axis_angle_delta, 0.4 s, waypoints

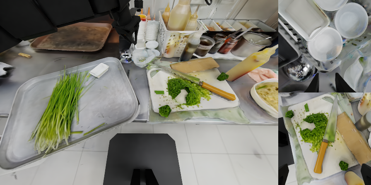R 419 -308 257, 17 55 -82, 96 -29 0, 99. L 627 57 108, 16 -27 -95, -61 -78 12, 21. Base. Camera 218 27 340, 50 0 -86, 0 -100 0

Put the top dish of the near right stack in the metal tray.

right position: 0.0 0.0 0.0; rotation: 0.09 0.11 0.99 0.1
left position: 3.7 -5.2 -1.7; rotation: -0.17 0.94 -0.30 2.9; gripper: 2.2
base: 0.0 0.0 0.0
